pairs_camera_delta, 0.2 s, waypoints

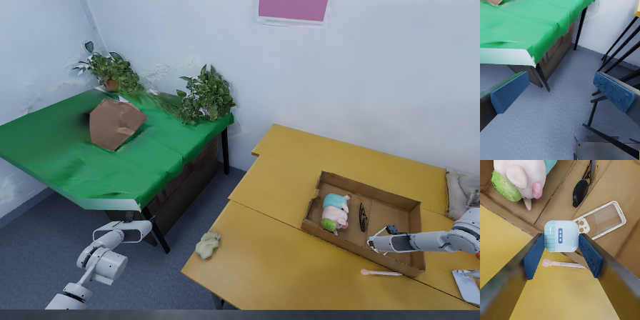R 529 316 785, -2 39 92, 100 -6 4, 46. L -414 249 872, -1 -3 100, 100 -2 1, 94. Base. Camera 896, 0 -73 -69

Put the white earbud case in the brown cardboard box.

R: position x=+3 y=-18 z=+49 rotation rx=+0.2 ry=-3.8 rz=-3.5 grip=-46 | L: position x=+0 y=+0 z=+0 rotation rx=-0.1 ry=-0.1 rz=-0.1 | base forward=+0 left=+0 turn_left=+0.0
